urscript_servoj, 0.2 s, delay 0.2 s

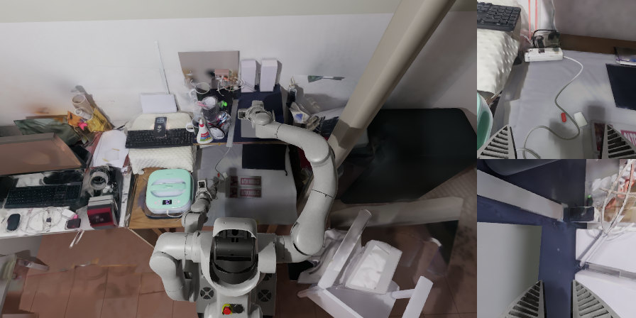R joints 64 -22 -124 -88 46 -46 9, 793 -73 459, 77 5 -64, 63 8 77, 28. L joints 81 -5 7 -144 -10 63 16, 454 166 196, 75 -2 -66, 8 -99 11, 97. Camera -183 -16 1597, 49 1 -87, 3 -100 0
servoj([1.1150, -0.3764, -2.1577, -1.5370, 0.8034, -0.8008, 0.1639]) # right
rq_move(195) # right
servoj([1.4172, -0.0834, 0.1285, -2.5049, -0.1706, 1.0988, 0.2796]) # left
rq_move(49) # left

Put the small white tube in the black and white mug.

rq_move(191) # right
servoj([1.3439, -0.1583, 0.2529, -2.2656, -0.1365, 0.9178, 0.4772]) # left
rq_move(79) # left
